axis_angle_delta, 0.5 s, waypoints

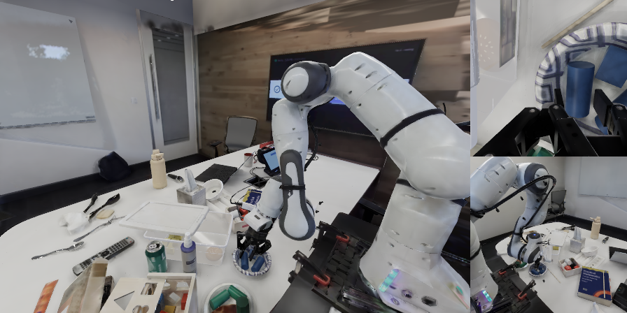R 403 97 43, 21 24 -95, -71 -63 -32, 38. Camera 78 553 654, 62 -71 -34, -75 -67 3

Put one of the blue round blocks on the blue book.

position: 0.1 0.1 -2.0; rotation: -0.37 -0.52 -0.77 0.8; gripper: 3.8
